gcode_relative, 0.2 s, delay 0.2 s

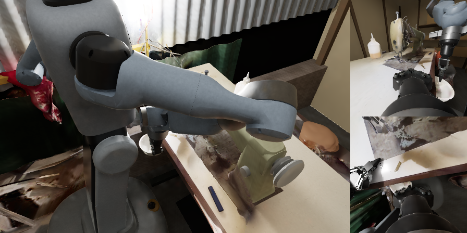R 152 -37 -56, 0 30 -96, -21 -93 -29, 3. L 280 39 8, 46 -85 -26, -88 -48 0, 0. Camera -67 -675 754, 32 66 -67, 90 -44 0

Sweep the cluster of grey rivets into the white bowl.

T1 G91 G1 X0.0 Y0.0 Z0.0 A0.0 B0.0 C0.0 S0.0
T2 G91 G1 X-15.2 Y-5.3 Z0.2 A0.5 B0.0 C-1.0 S0.0
